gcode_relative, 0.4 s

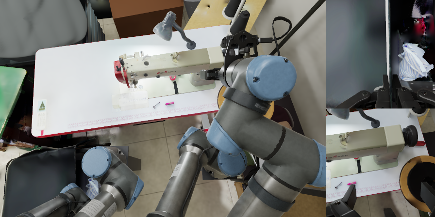R 264 -187 420, 48 -1 -88, 1 -100 1, 88. L -218 462 -122, 32 44 -84, 12 -90 -42, 8. Camera -26 -7 986, 29 1 -96, -1 -100 -1

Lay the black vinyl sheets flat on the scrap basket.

T1 G91 G1 X0.0 Y0.0 Z0.0 A0.0 B0.0 C0.0 S87.6
T2 G91 G1 X-0.1 Y0.9 Z0.7 A0.2 B0.0 C0.0 S48.1
